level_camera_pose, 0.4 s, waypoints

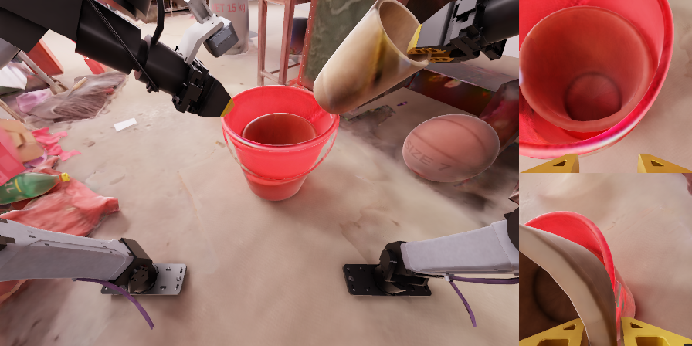R 278 110 373, -38 59 72, 90 40 15, 12. L -65 171 311, 65 66 38, 51 0 -86, 25. Camera 562, -1 77 64, 100 1 0
R570527343462559572590540515012 L484543328565566538551500414025

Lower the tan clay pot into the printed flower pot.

R557529354451558565586543527000 L471540326565549558568496427026
